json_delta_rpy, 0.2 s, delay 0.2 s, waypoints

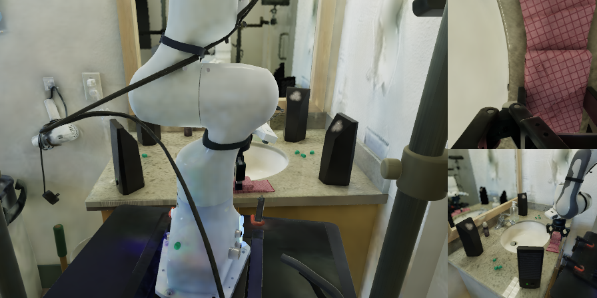R 323 -25 24, 0 0 -100, -96 -27 0, 60. Camera -564 -122 526, 90 14 -40, 15 -99 0

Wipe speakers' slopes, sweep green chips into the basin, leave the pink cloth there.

{"arm": {"position": {"x": 8.6, "y": 5.8, "z": 54.7}, "rotation": {"roll": 0.1, "pitch": -0.1, "yaw": 0.0}, "grip": 0.23}}
